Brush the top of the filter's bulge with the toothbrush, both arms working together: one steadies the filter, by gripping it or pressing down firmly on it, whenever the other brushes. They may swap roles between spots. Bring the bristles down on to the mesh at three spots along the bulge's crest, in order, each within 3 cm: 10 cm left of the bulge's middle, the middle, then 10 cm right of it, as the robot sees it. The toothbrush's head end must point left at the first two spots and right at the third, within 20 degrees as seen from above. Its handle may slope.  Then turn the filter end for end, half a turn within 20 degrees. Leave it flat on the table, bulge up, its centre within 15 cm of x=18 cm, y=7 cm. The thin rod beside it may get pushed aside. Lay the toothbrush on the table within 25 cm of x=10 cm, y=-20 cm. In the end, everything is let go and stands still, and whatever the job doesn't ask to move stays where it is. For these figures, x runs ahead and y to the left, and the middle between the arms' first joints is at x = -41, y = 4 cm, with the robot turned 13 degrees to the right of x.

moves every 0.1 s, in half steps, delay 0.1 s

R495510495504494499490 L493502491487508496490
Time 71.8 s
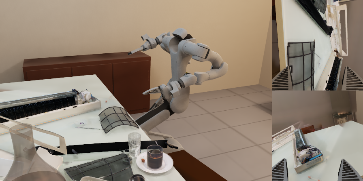C520 R483606782412534466475530592119e597638823 L514657637413537468465407488119e663619705

R489520492509488495490 L487504482475518492490
R488522490511486494486e480478543 L479504482471522491485e522522392
R488524490511486494491 L476500486471524491490e521516390
R488522488511486496486 L478500484469524491486
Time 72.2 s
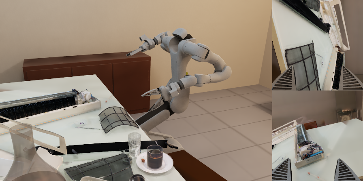C520 R480611780417539460468525591099e593635829 L511658632412538473458410511098e665622692

R488522488511486496490 L476502486469522493491
R488524488511486496487e487478530 L480502486472520495486
R488524490509488495491e494478525 L484502487477518494490
R490524488507490495500 L486504487479516494500
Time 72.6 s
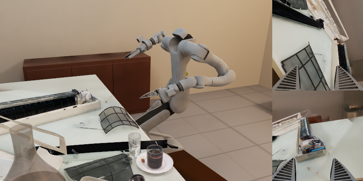C520 R477616778423545456460519590079e588632836 L507659629410537478457417536078e665624677

R488522490507492497490 L486502487478514496491
R488522488507490497490 L486504487478514496491
R488522488507490497500e492478521 L488504488479514494500
R488522490509490497491e500472522 L488504488479514494490
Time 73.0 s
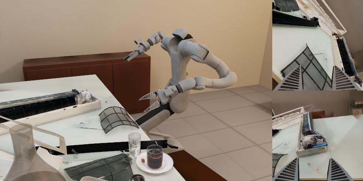C520 R475620776426548453455516588068e584630839 L505660626409537481459424550069e664624669

R490524488507490495491 L486502487478516496490
R488522488507490495500 L486502485478516496500
R486522489507490497491 L486504485478514496490
R488524490509490497490e498470522 L486504487478514498490
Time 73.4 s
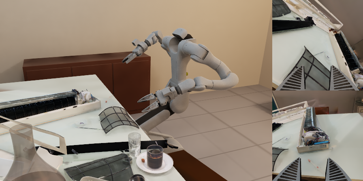C520 R472625774431553451450514585053e582626843 L503660624408537485463434565053e663624661

R488520490507492497500e508458526 L488504488478514498500
R492528486507490495491 L488504486478514496491
R490526488507490495491 L488504486478514496491
R488522490507490497500e492462525 L486502485478514496500
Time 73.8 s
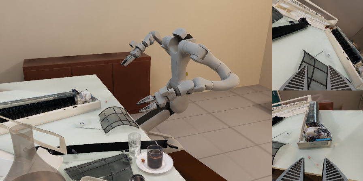C520 R469630772435557449444510582039e579620847 L500661621408536489470447579039e661622654

R488524490509490497500e498454526 L486504485478514498490
R492528486507490493500 L486504485478516498490
R490526488507490495500 L488502486480514499500
R488524490507490497500e483464519 L486500485478514498495
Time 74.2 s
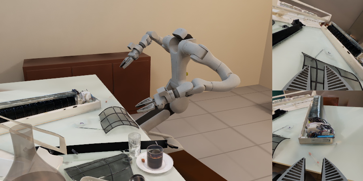C520 R467635770440561448440508579039e576615850 L498662619407536493477459588029e659621648

R488522490507490497500e486456520 L486502485478514500495
R490526488507490495500 L487500484478514500500
R490526488507490495500 L486502485478514500500
R488524488507490497500 L484502485478514500500
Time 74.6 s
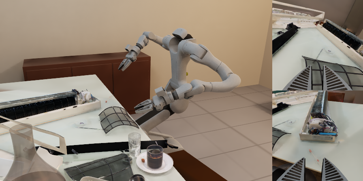C520 R464640768446565447434505575039e571608854 L495662615407536497487476596024e656618641

R488524490507490497500e474468512 L486502487480514501500
R488522490507490497500e472464511 L482504485480514501500
R490526490509490495500 L481506483478514500500
R490526488507490495500 L479504482478512500500
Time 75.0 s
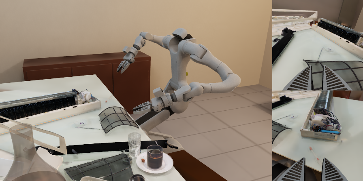C520 R461644766450569447430503571039e565605855 L492664612407536500496489599024e654616636

R490526488507490495500 L480502484479514503500
R488526490507492497500 L484500487477514502500
R490526490507490497500 L486502485477514502500
R490524488507490497500 L484502489479514503500
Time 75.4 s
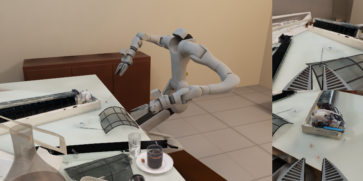C520 R459650764456573448425502566039e557602855 L489665609406535504507506600024e649615630

R488524488507490495500 L484502487477514502500
R488522488507490495500 L486502489477514502500
R488524490509490497500 L486502489479514503500
R490528490509490497500 L484502487479514503500
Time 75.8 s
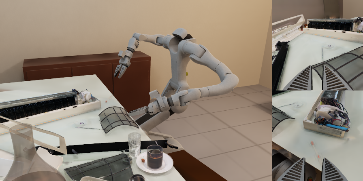C520 R456655763461577449421500561039e550599854 L486666607406534508516522596024e645613626

R490526488507490497500 L484502487477512502500
R488524488507490497500 L484502489477512504500
R490524490507490495500 L484502489479514505500
R490524490507490495500 L484500487479514505500
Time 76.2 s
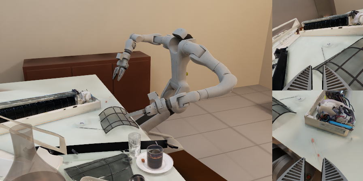C520 R454660761467580451417499555039e543597853 L483667605407534512524537590024e641613623

R488526488507490497500 L484500487477514504500
R488526488507490497500 L484502489477514504500
R490524488507490497500 L484502489479514505500
R490526490507490497500 L484500489479514505500
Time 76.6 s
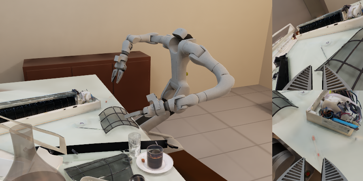C520 R451665759472583452413498549039e536595850 L481668603407533516532551580024e635613619

R490526490507490495500 L484500487477514506500
R490526490507492495500 L484500487477514506500
R490526488507490497500 L484500487479512507500
R484516487506490499500 L482500489479512507500
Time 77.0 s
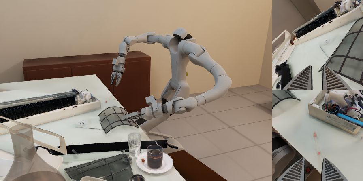C520 R453674759479587455411502545039e531595848 L478670601407533519536562570024e630613617

R460492483505490505500 L482500489479512507500
R453486478505488505500e441534476 L482496487479514507500
R451488478507486505500e440528474 L482496487478514508500
R449488477505486505500e440518474 L482496487478512508500
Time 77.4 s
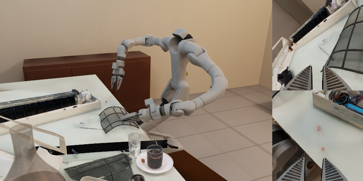C520 R452680758485590458408502539039e524601844 L475672599408532523540574554024e623614614

R453480478503490507500e451518476 L488494490487506506500
R453478478505490507500e452522472 L485496491485508506500
R459476477503488507500 L485506493479512507500
R463472478501490506500 L482496489480512509500
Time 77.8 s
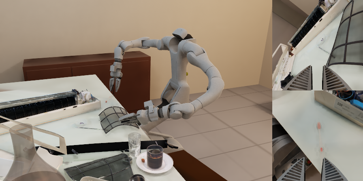C520 R448681756487591461406501533039e518605841 L473673598409532525540581543024e617615613

R478490486504492501500e472526475 L482496489482510509500
R484498489504494499500e474526473 L483498491482510509500
R486500485502494500500 L485498493483510507500
R490502490502494500500 L485496493485508506500
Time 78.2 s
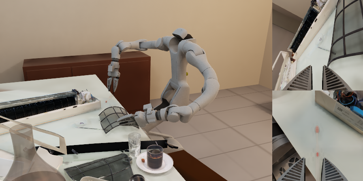C520 R445682755490593464404500527039e513609836 L470674596409531528539588528024e610617611

R491502492 L487496496489508506500
R489502492 L490500498489508506500
R495506495 L489498496489506506500
R497506495 L490500498491506505500
